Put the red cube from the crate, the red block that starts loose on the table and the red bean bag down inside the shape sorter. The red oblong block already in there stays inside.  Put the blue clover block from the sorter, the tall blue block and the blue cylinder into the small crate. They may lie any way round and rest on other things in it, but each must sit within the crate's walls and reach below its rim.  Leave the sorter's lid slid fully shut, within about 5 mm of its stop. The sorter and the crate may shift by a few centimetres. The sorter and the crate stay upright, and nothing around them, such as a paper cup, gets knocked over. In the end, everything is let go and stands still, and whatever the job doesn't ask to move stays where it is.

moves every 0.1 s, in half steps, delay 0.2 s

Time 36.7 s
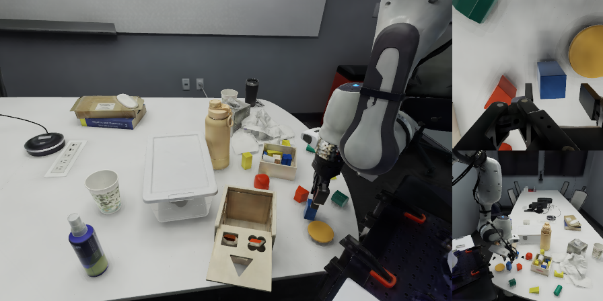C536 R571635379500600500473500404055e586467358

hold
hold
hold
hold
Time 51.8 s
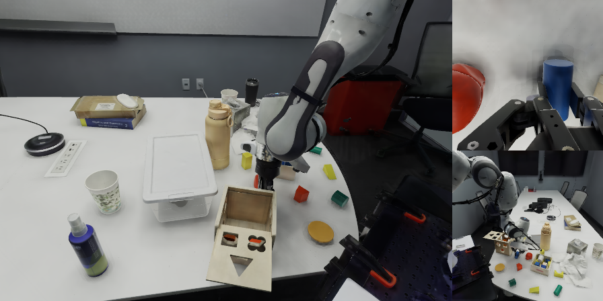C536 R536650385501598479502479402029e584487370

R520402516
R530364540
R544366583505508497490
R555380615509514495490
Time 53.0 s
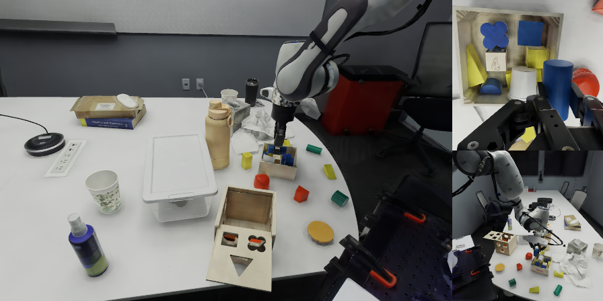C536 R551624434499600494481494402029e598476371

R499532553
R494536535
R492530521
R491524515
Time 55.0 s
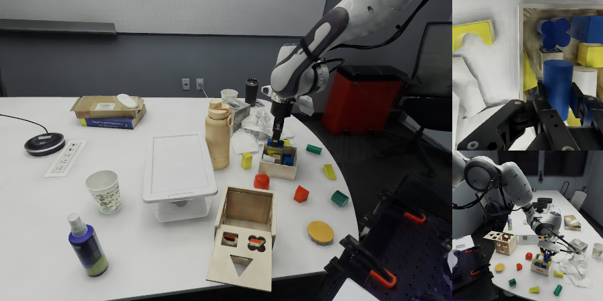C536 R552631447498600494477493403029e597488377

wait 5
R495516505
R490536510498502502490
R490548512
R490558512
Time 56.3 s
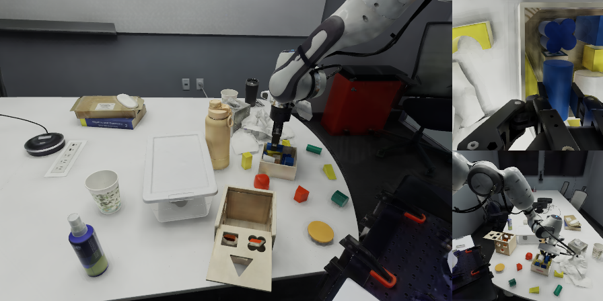C536 R552638447498600491476491403029e597492379

R494518511
R494514511
R494514511
R494514509
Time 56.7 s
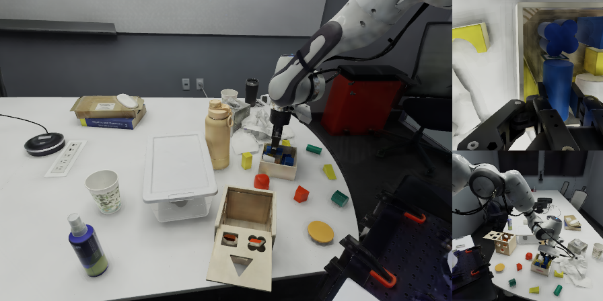C536 R552639447498600491476491403029e597494379

R494514509502500500514
R497512508502500500509
R497508506502500500509
R499502504
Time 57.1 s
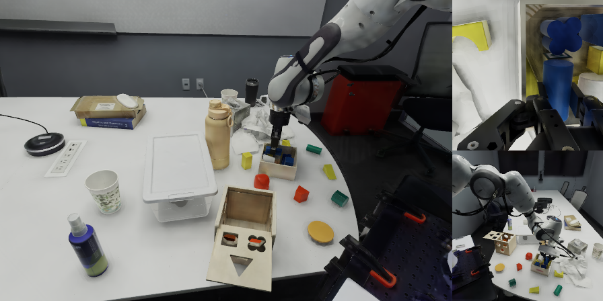C536 R552641448498600492476491403036e596495380

hold
hold
hold
hold
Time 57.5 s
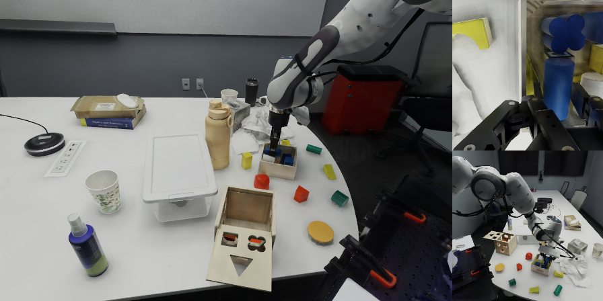C536 R551641448498600492477492403038e596496380

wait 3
R503470492
R506440487
R509390481
R513346470
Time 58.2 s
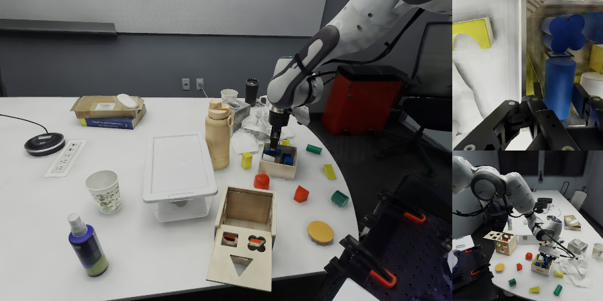C536 R551640449498600493477493403038e596494379

R531372414500518502518
R547414358501536506518
R561466314505550509514
R571498293506558509505
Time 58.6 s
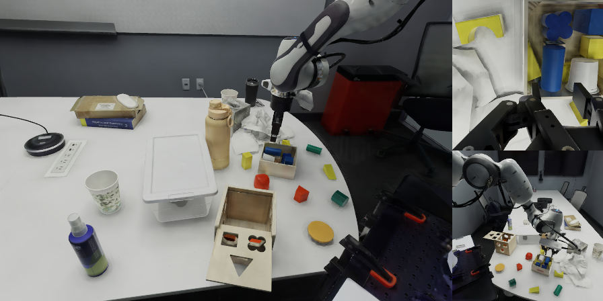C536 R552624447496600497471496404051e598482374

R574508290509560508500
R573504294511562508500
R567500303511562508500
R562500310511562508500
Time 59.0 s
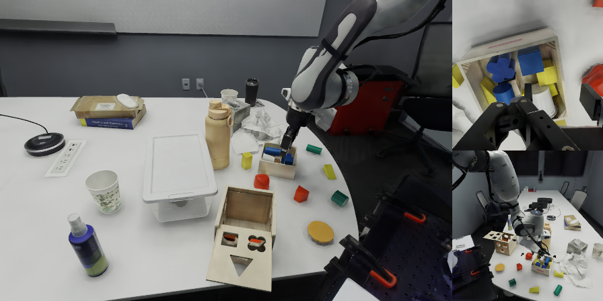C536 R560628422490599505446499416056e599471367

R547516360507544505500
R531534408504526501500
R517540452500514500500
R506548477498508500500
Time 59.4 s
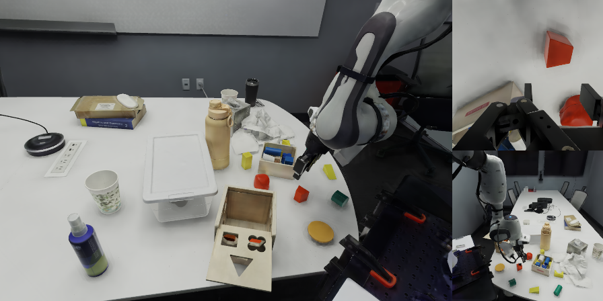C536 R567631400488598513428501431056e596469365

R501546484
R496542489
R492532490
R491526492
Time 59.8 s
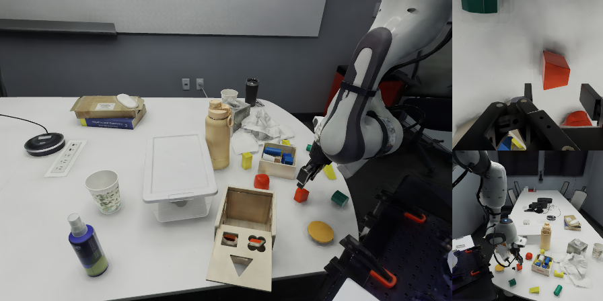C536 R569637398489599513426501432056e594473367

R492518490
R492512490
R492508490
R492506488
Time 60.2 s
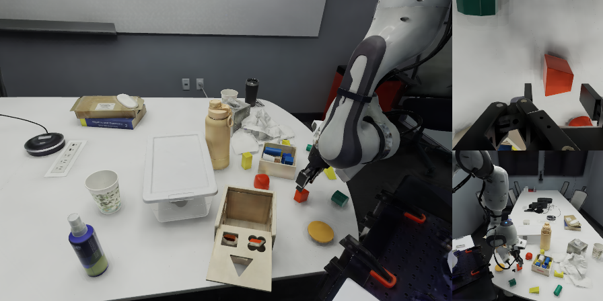C536 R569639399489599513426501433056e593476369

R492506488
R492506488
R494504491
R495502495
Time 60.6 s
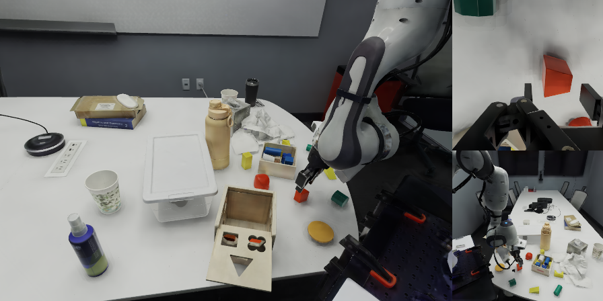C536 R568639398489599513426501433056e593476369

hold
hold
hold
hold
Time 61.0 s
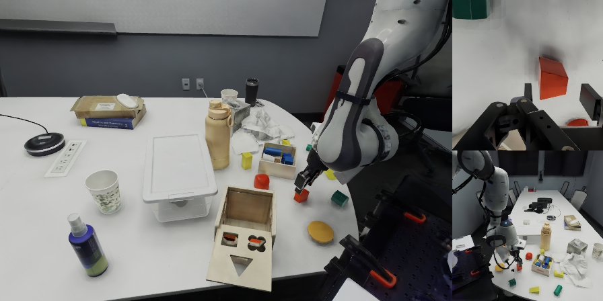C536 R568640397489599513425500433056e592477369

R498516502500498500500
R497534504500494500500
R498544502
R500548500
R500536500502494500500
R500522500502494500500
R502510502502494500500
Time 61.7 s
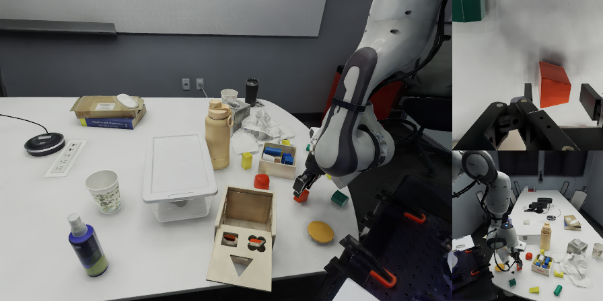C536 R568645397489599512425500434056e591481371

R501504504500492500500
R501500504500492500460
R502500502500492500460
R504500501500494500460
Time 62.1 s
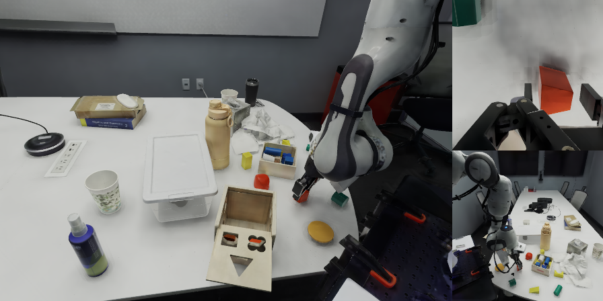C536 R567647397489598513425500433052e591483372

R506500501500496500460
R504500501500498500467
R504500501498500500469
R504500499498500500469
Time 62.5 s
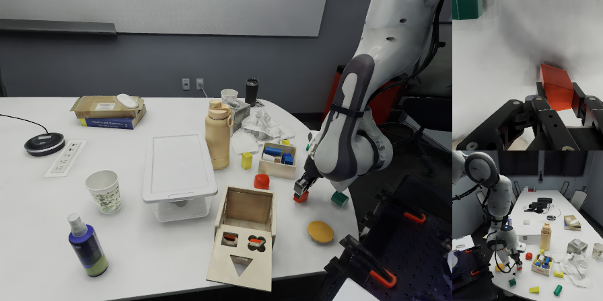C536 R567647397488598513427500431032e591483372

R504500499498502500469
hold
hold
hold
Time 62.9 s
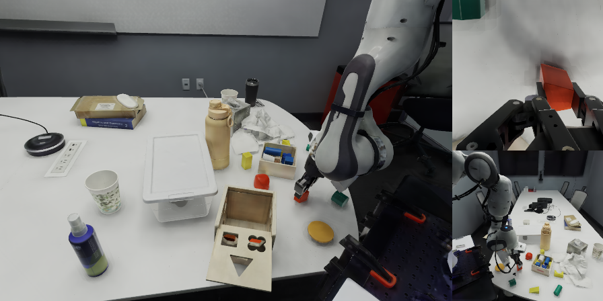C536 R568647398488598513427500432032e591483372

hold
R502470490
R505440485
R507386483
R507338483
R492304474
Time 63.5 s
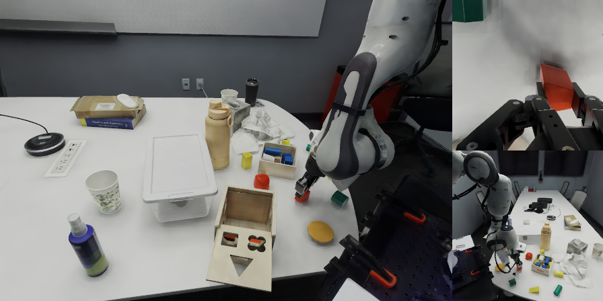C536 R568645397489599513427500432032e592480371

R480288464
R446314436502506500490
R416346410504512499490
R386388388506516499490
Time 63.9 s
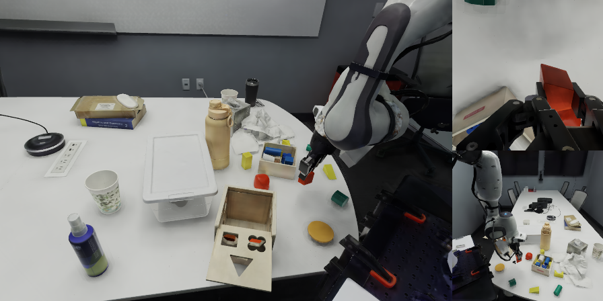C536 R565620396488599512428500431032e595460355

R361420378506518501490
R347438377506518501490e427468339
R342446383506518503490e435480342
R339448386506520503490e444490344
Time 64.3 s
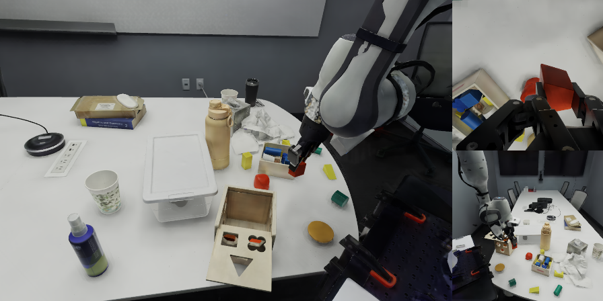C536 R548607382490598515425502434032e589449333

R325446386506522503490e450496345
R341464399505520505490e452506372
R359484412505518505490e447518397
R395506437506514503490
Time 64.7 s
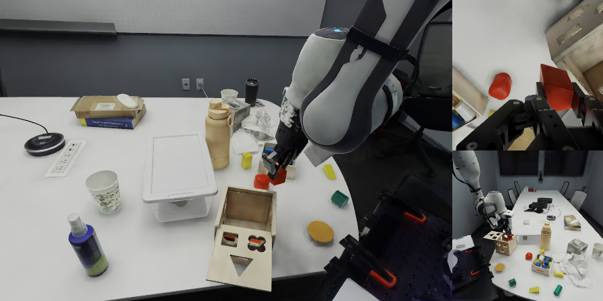C536 R531603369492598516422504438032e582449317

R438526473506512501490
R471532503506510499490
R482530511504510501490
R483522505504508503490
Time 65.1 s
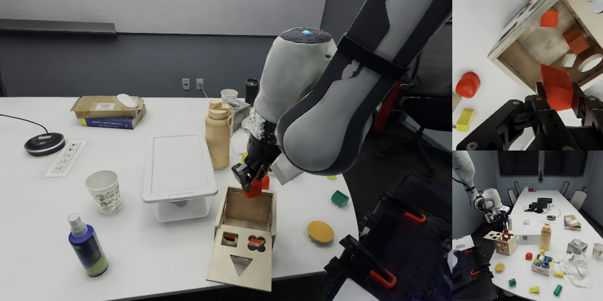C536 R519604359492598518420504440032e576450308

R481516503501506504490
R480508500503506507490
R479502502503506507490
R481500503503506507490
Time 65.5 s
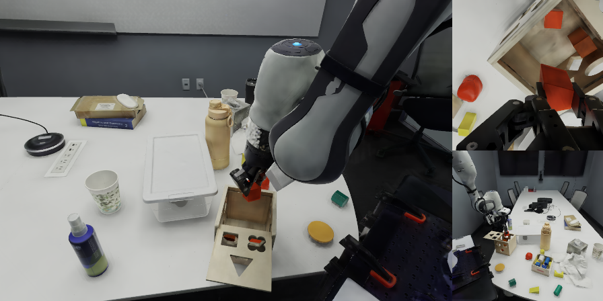C536 R519607360494598518419506441032e573453308

R482498501503506507490
R482500501503504507490
R486500500503504505490
R492502501
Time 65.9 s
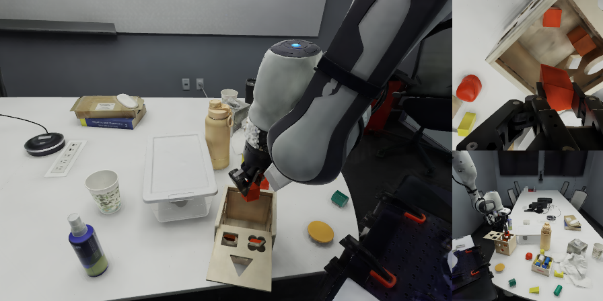C536 R518607360493598519418505442032e572453308

R496502501
hold
hold
hold
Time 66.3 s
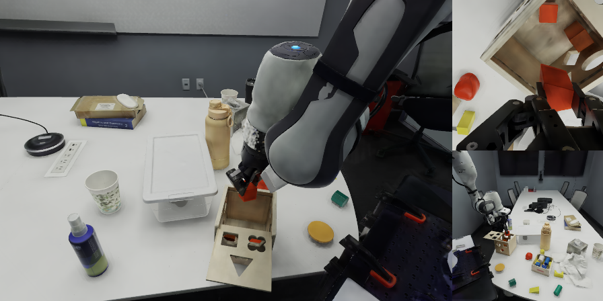C536 R517607360492598520418504443032e572454307

R501498496
R501498496
hold
hold
hold
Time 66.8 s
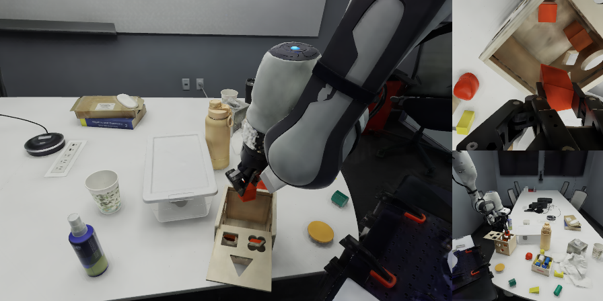C536 R516607360492598520418504443032e571454307

R504498503
R504498503
R504498503
hold
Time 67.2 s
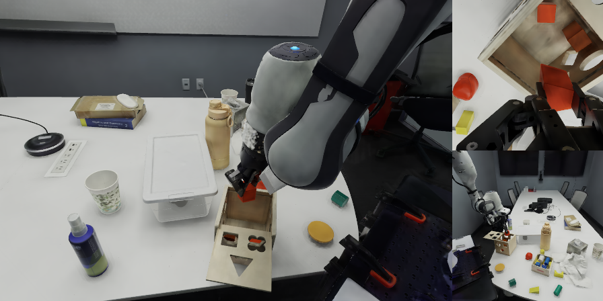C536 R516607360491598520418504444032e571454307

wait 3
R502520498
R502540500502500500490
R498562502
R495580507
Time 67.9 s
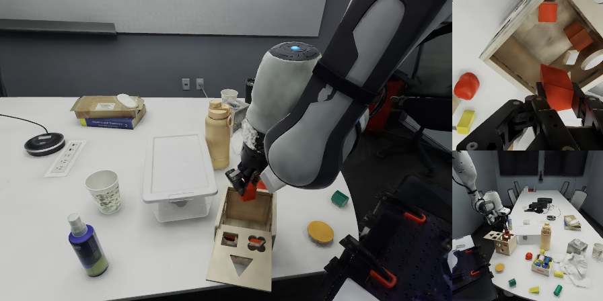C536 R516608360492598520417504444032e570455308

R494590511
R489592514
R485592514
R484592511
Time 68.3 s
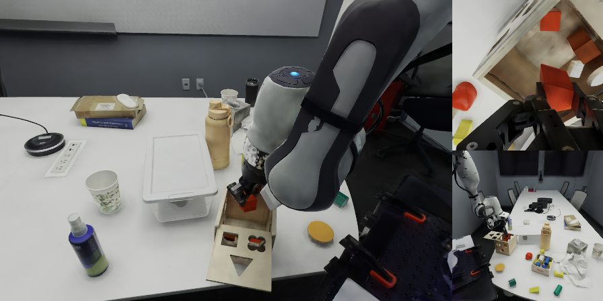C536 R518618359492597521417505444032e563461311

R483582507
R483572507
R483560507
R483554505
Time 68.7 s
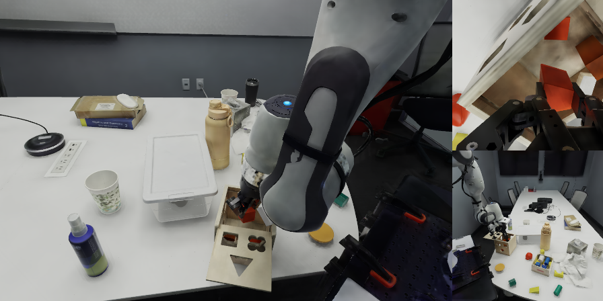C536 R518630360493597522417506444032e556470316

R485548503
R490544500
R490532500
R488522500
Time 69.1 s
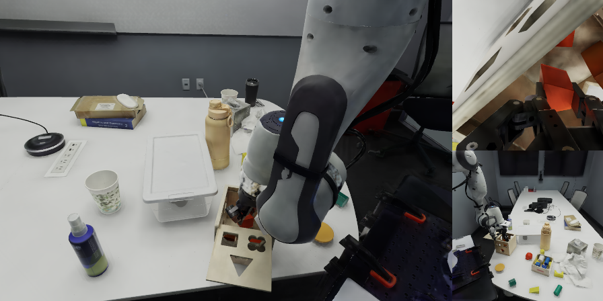C536 R518636361493597522418507444032e553475318

R486514500
R486508500
R486508500
R488508498
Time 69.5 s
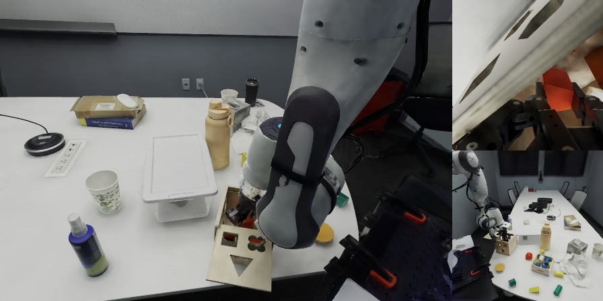C536 R518637361493597522418507444032e552477319

R492508501498498502514
R496506501500498502510
R498504502500498500510
hold
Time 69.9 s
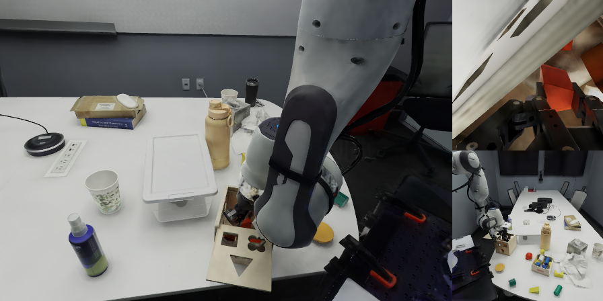C536 R516638361492597521417505444038e552478320

hold
hold
hold
hold
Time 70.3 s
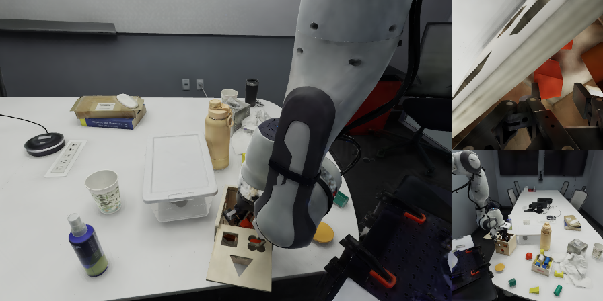C536 R516639361491597521418505444042e552478320

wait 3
R505480497
R509462495
R512444492
R518426491
R521404487
R523388486
R521356485
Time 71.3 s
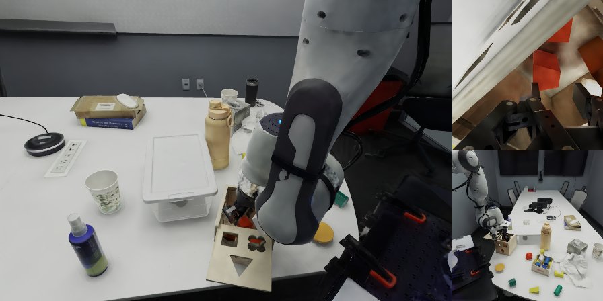C536 R516633361490597523418505443042e555473317

R521330483
R532330506492506499532
R545342522486510500532
R562418554480516498528
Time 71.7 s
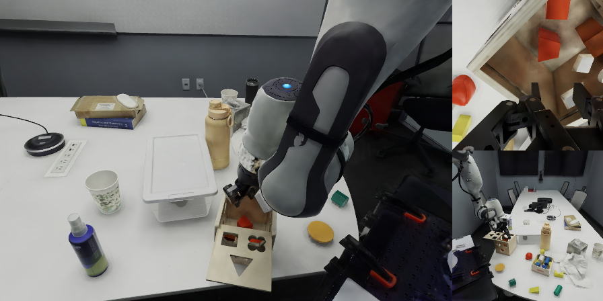C536 R516617364491596525418507443044e562462311

R557464545480514497519
R560520572480516497510
R553554593478520496500
R547576616478522496500
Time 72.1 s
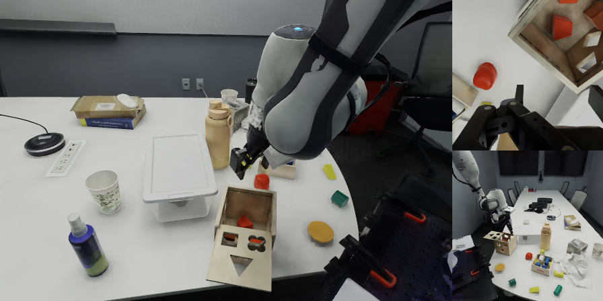C536 R523603374494598519414505449074e574453313

R543590638478524496500
R540600643478524496500
R534612632476524496500
R529622621476524496500
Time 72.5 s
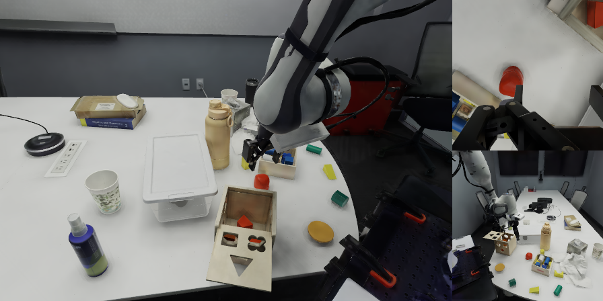C536 R533613392498600510409503459074e571459329

R513616586484518499500
R498608555489512502500
R487588526493506503500
R481570513495504503500
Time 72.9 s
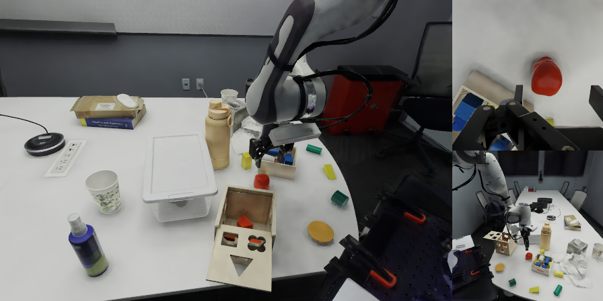C536 R540628408502600502406502467074e566471343

R480550509
R484536507
R486524508e502520521
R490518508
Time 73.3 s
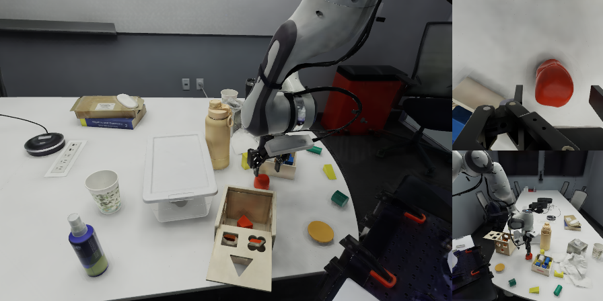C536 R539637409503600500405503468074e564479348

R493512507
R495506507
R495504505
R493502505
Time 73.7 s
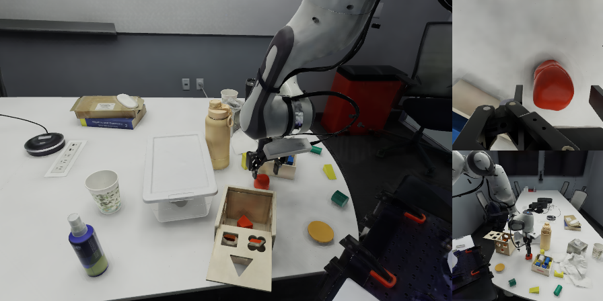C536 R538639409502600499405501469074e563481350

R493502505
R495504503
R497504504
R498504502
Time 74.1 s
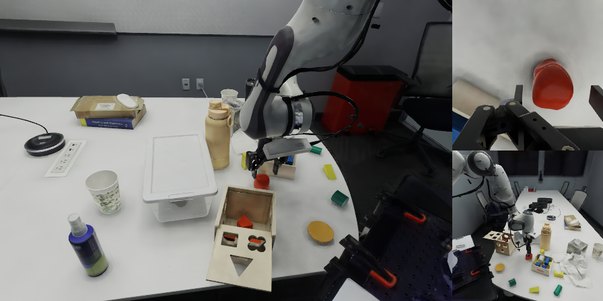C536 R538639410501600500405501469074e564481350

R500502502
hold
hold
hold
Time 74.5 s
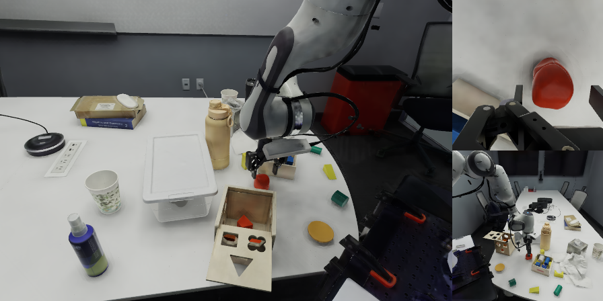C536 R538640410501600500405501469074e564482351

R497514506
R494528513500506500500
R493540515
R494546513
R497544506
R498536500
